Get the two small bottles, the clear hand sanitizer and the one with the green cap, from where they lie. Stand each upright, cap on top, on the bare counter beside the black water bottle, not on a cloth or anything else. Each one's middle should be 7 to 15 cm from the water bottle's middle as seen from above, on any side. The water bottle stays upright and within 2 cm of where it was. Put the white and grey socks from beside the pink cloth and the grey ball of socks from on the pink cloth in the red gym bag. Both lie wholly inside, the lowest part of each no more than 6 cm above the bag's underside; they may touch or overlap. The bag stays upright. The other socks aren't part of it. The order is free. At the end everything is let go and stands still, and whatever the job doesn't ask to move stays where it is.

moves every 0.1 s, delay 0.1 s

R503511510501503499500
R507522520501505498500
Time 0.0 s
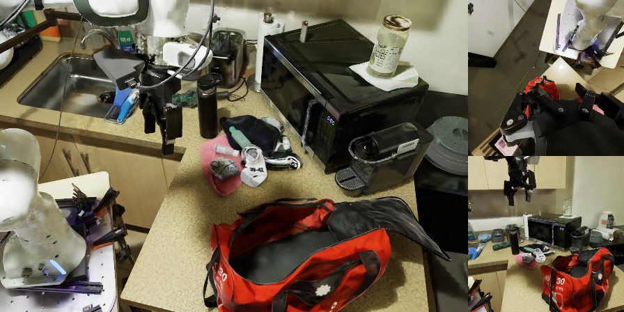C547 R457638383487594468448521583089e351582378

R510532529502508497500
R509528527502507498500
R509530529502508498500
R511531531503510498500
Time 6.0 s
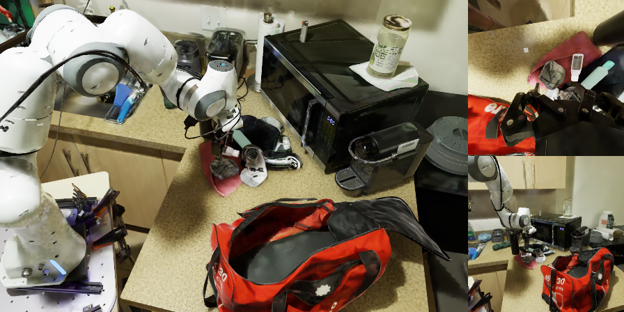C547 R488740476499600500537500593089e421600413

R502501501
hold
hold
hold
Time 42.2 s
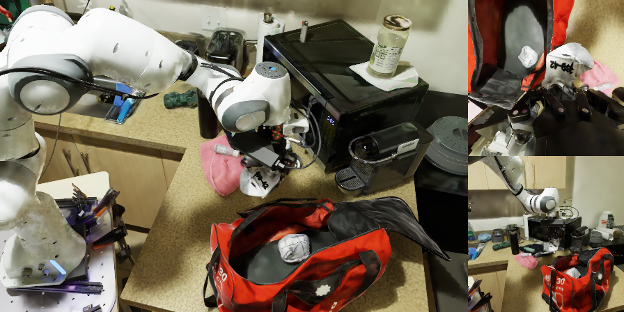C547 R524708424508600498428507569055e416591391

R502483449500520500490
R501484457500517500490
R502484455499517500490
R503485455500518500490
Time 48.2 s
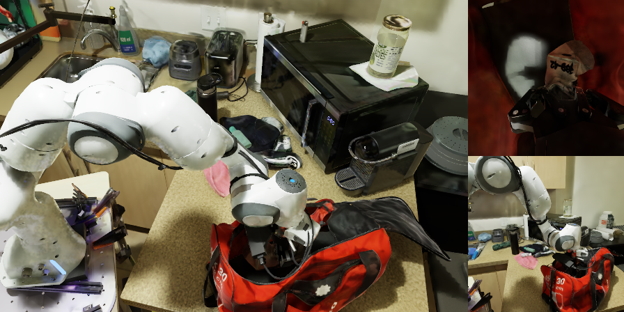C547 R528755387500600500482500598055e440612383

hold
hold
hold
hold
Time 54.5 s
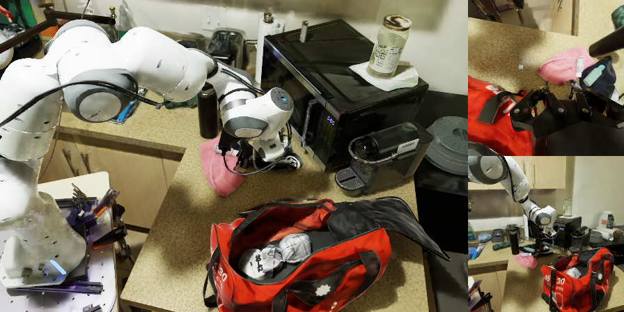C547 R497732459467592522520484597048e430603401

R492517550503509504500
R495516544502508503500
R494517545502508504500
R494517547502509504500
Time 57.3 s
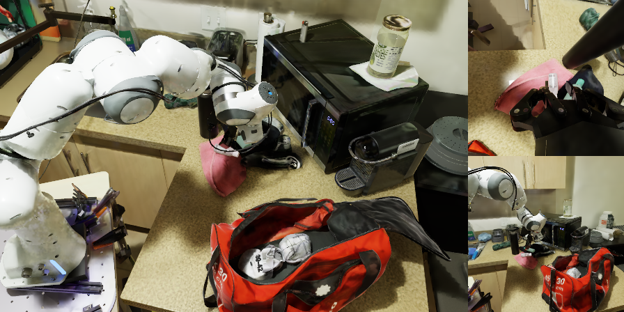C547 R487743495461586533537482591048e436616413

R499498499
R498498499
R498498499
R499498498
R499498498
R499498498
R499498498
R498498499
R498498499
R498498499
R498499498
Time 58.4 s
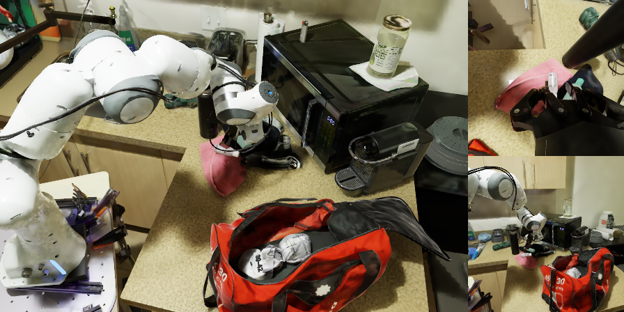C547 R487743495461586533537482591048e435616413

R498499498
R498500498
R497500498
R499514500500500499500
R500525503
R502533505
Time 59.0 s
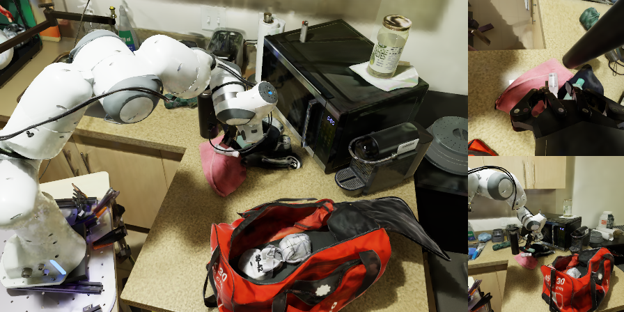C547 R486744495461586533537482591048e436616414

R505537508
R507536509
R509532510
R512527511502499497500
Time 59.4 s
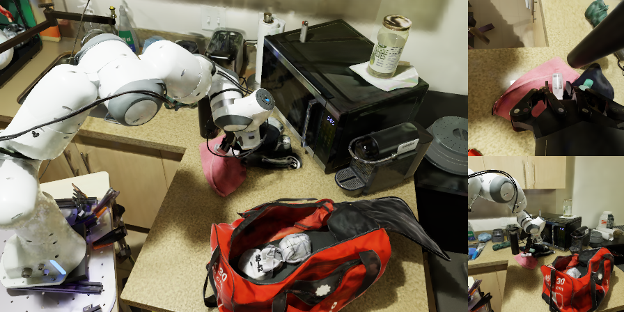C547 R484752495461586532538484591048e437619415

R512520511502499497500
R512518510502499497500
R512517510502499497500
R512518509502499497500
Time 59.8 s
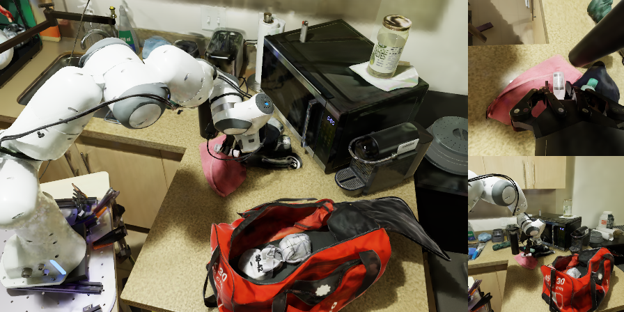C547 R485755496461586532538484591048e438622416

R511518509502499497500
R511518509502499498500
R511518509
R511515508502499498500
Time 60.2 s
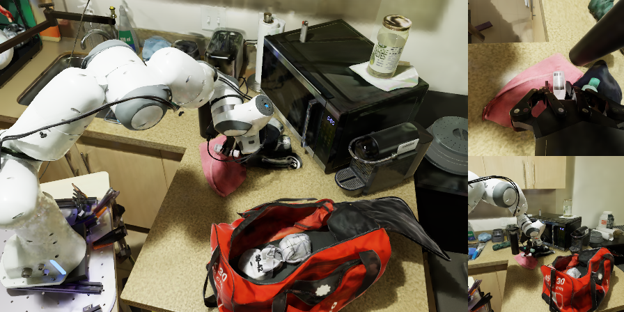C547 R485757496461586532538484591048e439624417

R510513507501499497500
R510511507501499497500
R510510507501499497500
R510510507502499497500
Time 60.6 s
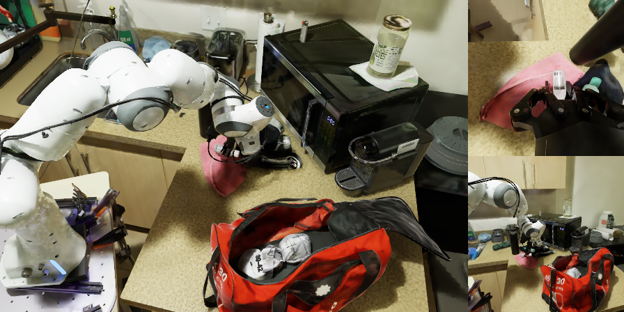C547 R485758496461586532538484591048e439625417

R510510506502499498500
R508510505
R506508504
R503505503
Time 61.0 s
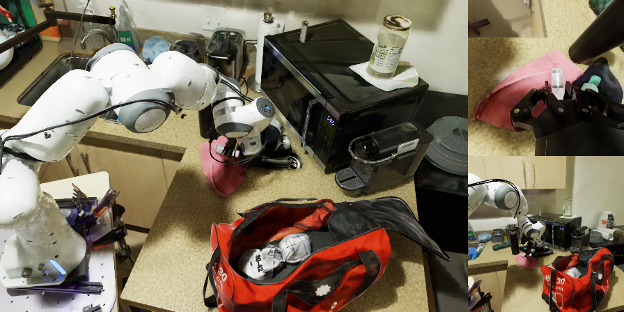C547 R487760498462587533537482591048e440627418

R501501502
R500498501
R499497500
R498497500
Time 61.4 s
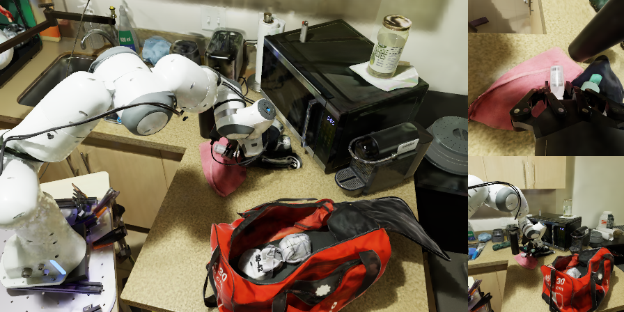C547 R488761498463586533537481591048e441628418

R498498499
R498498499
R498498498
R498498498
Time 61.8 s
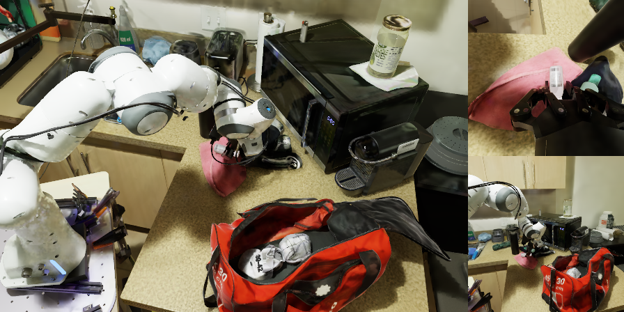C547 R488761499462587533537481591048e441628418

R498498498
R498498498
R499498498
R499498498
R499498498
R498498498
R498498498
R498499498
R498499499
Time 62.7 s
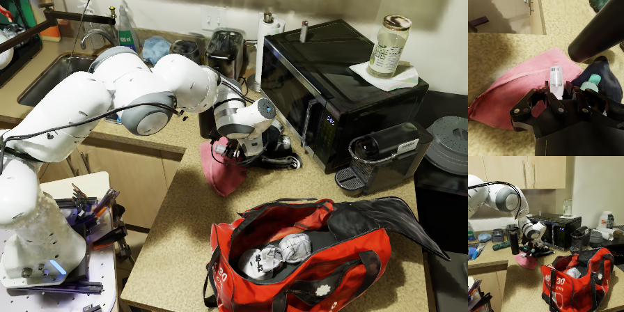C547 R488761498462586533537481591048e441628418

hold
hold
hold
hold
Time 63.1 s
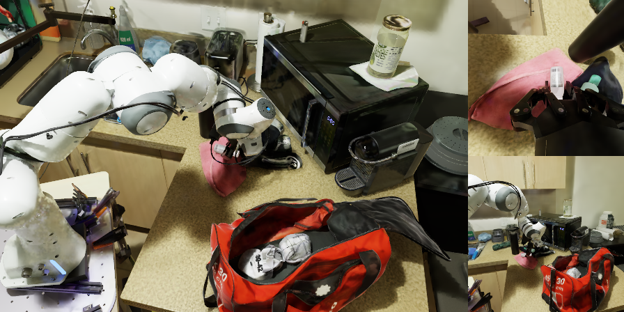C547 R488761498462586533537481591048e440628418

hold
R500500500500500500460
R500500500500500500460
R500500500500500500460
R500500500500500500465
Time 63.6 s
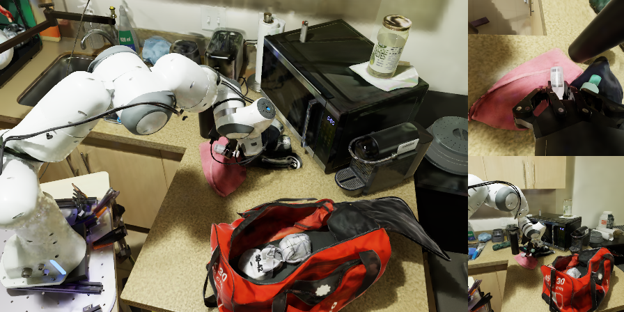C547 R488761498462586533537481591034e440628418

R500500500500500500467
R500500500500500500467
R500500500500500500467
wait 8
R500494500
R501489500500499499490
R500480500504494494490
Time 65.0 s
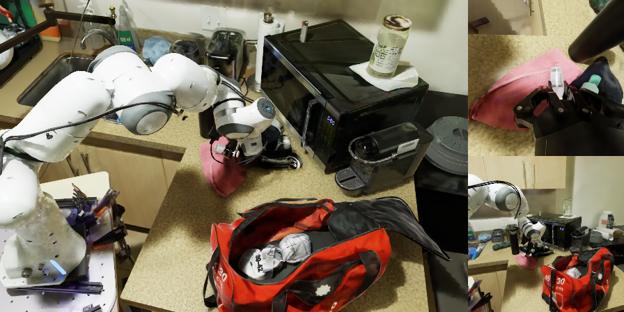C547 R488760498462587533537481591033e440626417

R498473500507489489490
R494472501510484484490
R491473500512481482490
R486478500512480481490
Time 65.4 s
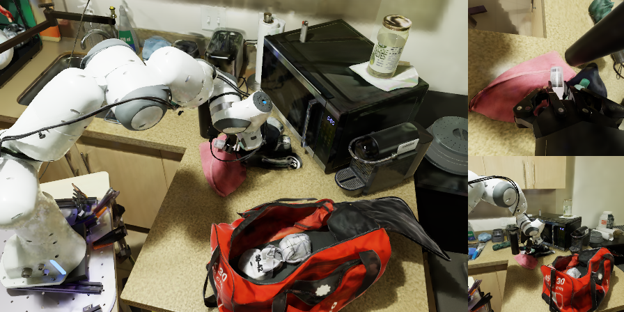C547 R487753500468588536524471593033e438621415

R482482500512480480490
R478488502512480480490
R474491503513480480490
R472494505513481481490
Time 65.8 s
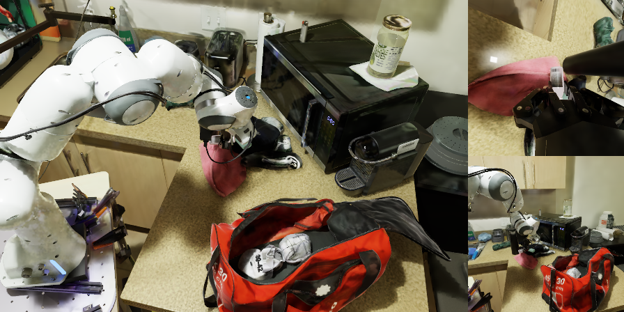C547 R482748502477589541499458591033e435614411

R471496505513481481490
R471497505513482481490
R471497506513482481490
R472497507513482481490
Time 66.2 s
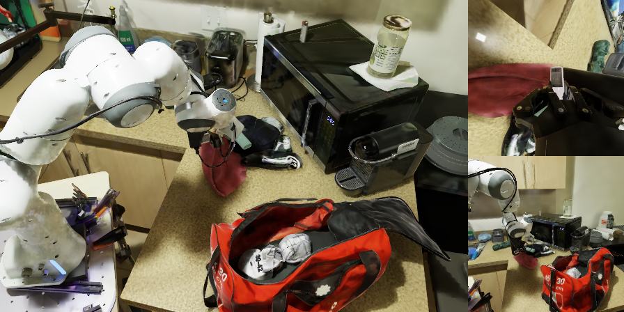C547 R472747504484586548473450582033e436612406

R472498509513482481490
R474501511514482481490
R475503514514482482490
R478504516514482481490
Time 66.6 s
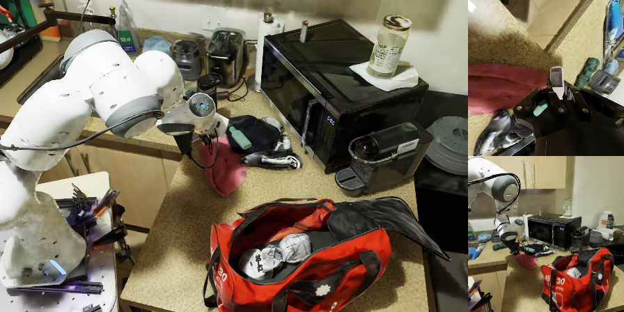C547 R461745507490583555450448569033e439614400

R480504518514482481490
R481504520514482481490
R482504521515482481490
R484504523515482481490
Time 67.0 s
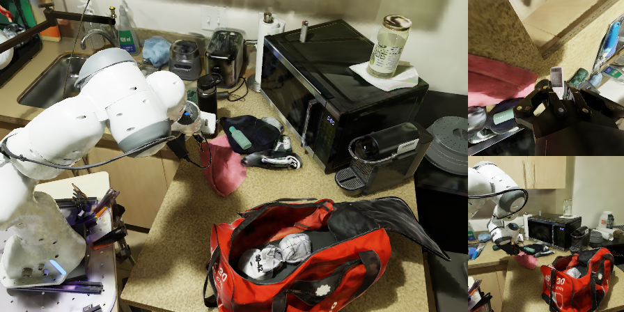C547 R453745511493577563429452551033e445622396

R486503523515482482490
R489504524515482482490
R491503525515483481490
R491503527515483481490
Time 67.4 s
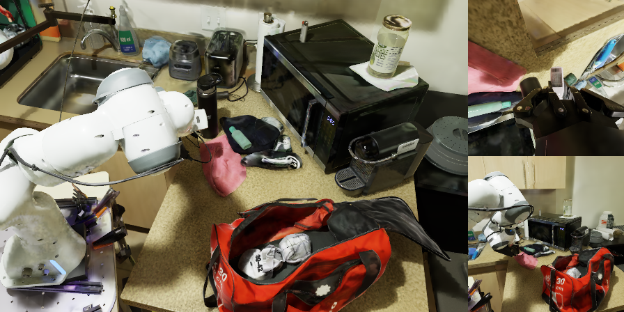C547 R447745517492570571413460529033e450632393

R491504529515483481490
R491506532515483481490
R493508534515483481490
R496513533515484480490
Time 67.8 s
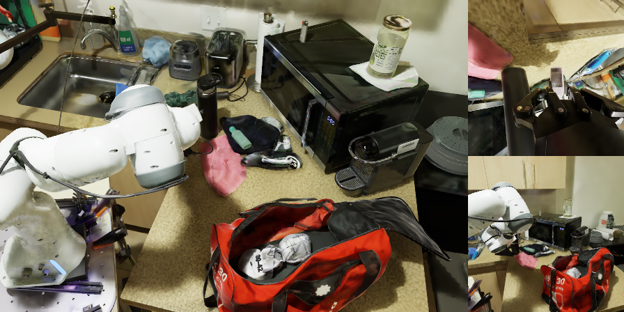C547 R440744524488562578404473507033e453642392

R498518532515484480490
R502525527513486481490
R504529522511487483490
R506530518509489486490
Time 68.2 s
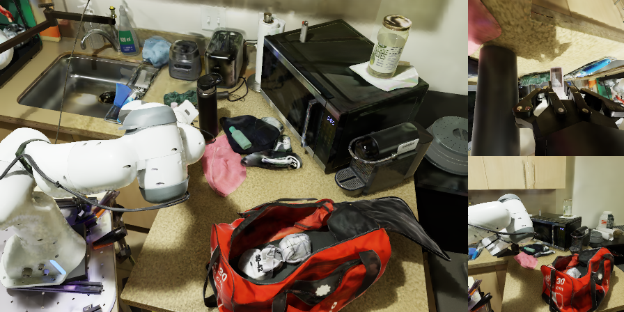C547 R437745531485554583401490488033e455653392

R507527514507492489490
R508524510504496493490
R508523506503498496490
R507523504501499497490
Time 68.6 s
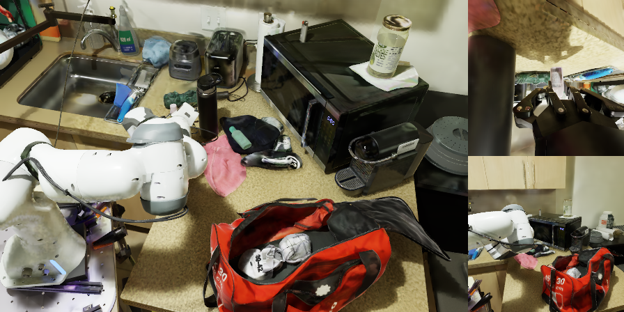C547 R437749534483550585402497482033e455662392

R507523503501499497490
R506524502
R506522502
R505519501
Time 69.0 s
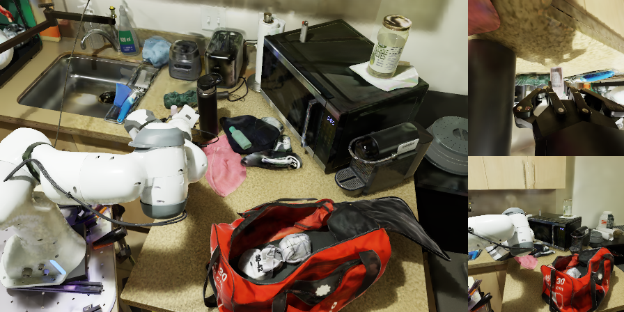C547 R437751534483550585402498481033e455665392

R505516501
R505515501
R505514501
R506514501
